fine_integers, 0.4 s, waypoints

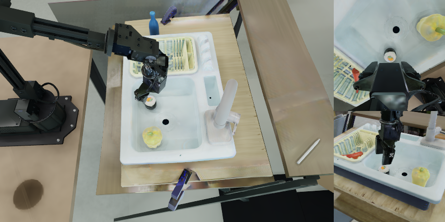R 301 3 74, -12 10 -99, -64 -77 0, 51. Camera 347 -316 563, -1 47 -88, 100 -5 -3
30083,287,7430,-28968,10431,2317,5060

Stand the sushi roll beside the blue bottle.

29837,98,1958,-29046,9473,3347,5134
